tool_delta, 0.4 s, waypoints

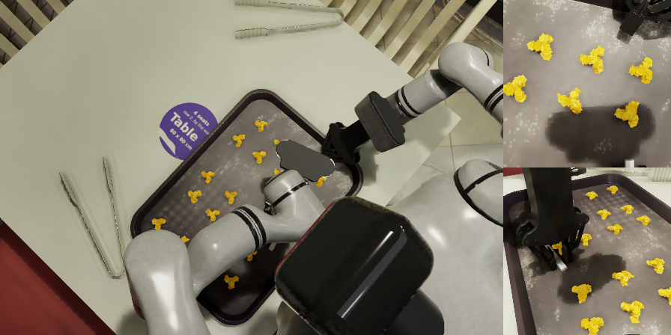R 147 994 210, -60 74 -30, -44 0 90, 0. L 70 1000 80, 4 100 -1, 87 -4 -50, 19. Camera 1017, 0 98 18, 100 0 0

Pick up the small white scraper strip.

R500500500 L500499504500500500499
